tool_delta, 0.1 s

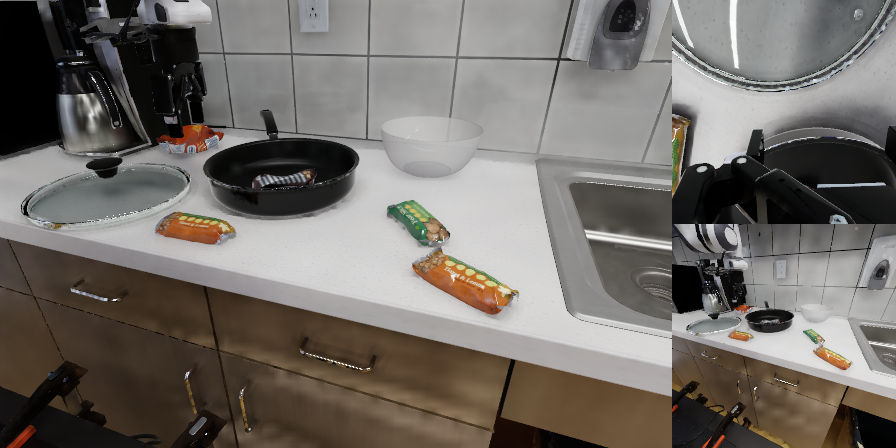R -263 180 701, -3 100 2, 9 -2 100, 87. Camera 293, -1 47 88, 100 2 0

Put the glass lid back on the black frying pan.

R533482496503496511499
